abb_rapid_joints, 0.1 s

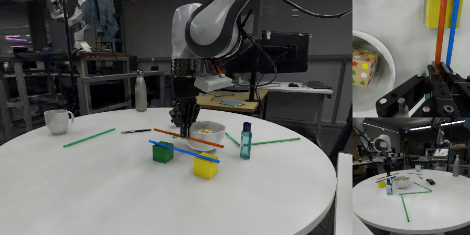R joints 5 15 5 -130 0 146 11, 534 96 95, 0 0 -100, 1 100 0, 7. Camera 189 597 303, 58 -77 -25, -80 -60 0
MoveAbsJ [4.8,15.4,5.3,-129.7,-0.2,146.1,11.4], vmax, fine, tool0;
g_MoveTo 7.5;

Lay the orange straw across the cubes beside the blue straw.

MoveAbsJ [4.8,17.5,5.2,-129.8,-0.4,148.1,11.3], vmax, fine, tool0;
g_MoveTo 7.0;
